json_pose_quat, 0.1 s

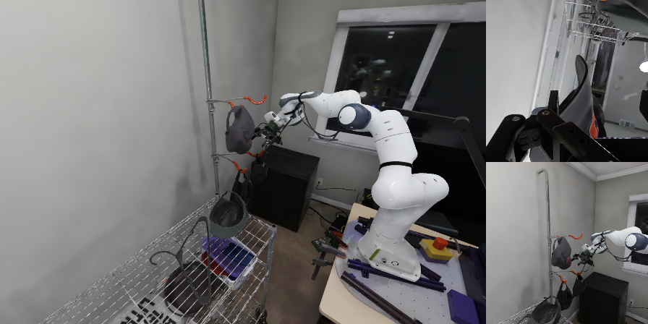R 681 -81 282, 12 95 -28, -98 6 -20, 76. Camera 153 785 752, 50 -70 -51, -81 -58 0
{"arm": {"position": [0.681, -0.081, 0.282], "rotation": [0.487, -0.591, 0.541, 0.348], "gripper": 0.076}}

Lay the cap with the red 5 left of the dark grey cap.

{"arm": {"position": [0.702, -0.047, 0.273], "rotation": [0.499, -0.580, 0.544, 0.344], "gripper": 0.080}}
